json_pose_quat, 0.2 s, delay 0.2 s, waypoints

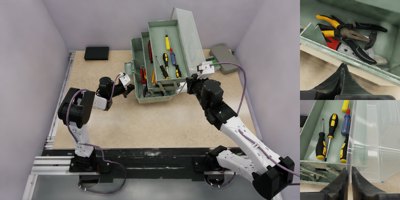R 324 -168 295, 96 24 -17, 22 -97 -10, 4. L 418 99 85, 53 -83 -20, -85 -52 -9, 0. Camera -161 15 972, 48 -1 -88, -1 -100 0
{"right": {"position": [0.324, -0.168, 0.295], "rotation": [0.111, -0.763, -0.055, -0.635], "gripper": 0.004}, "left": {"position": [0.418, 0.099, 0.085], "rotation": [0.278, 0.661, -0.402, 0.570], "gripper": 0.000}}

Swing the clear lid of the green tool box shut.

{"right": {"position": [0.315, -0.098, 0.295], "rotation": [-0.008, -0.755, -0.153, -0.638], "gripper": 0.000}, "left": {"rotation": [0.279, 0.659, -0.401, 0.572]}}
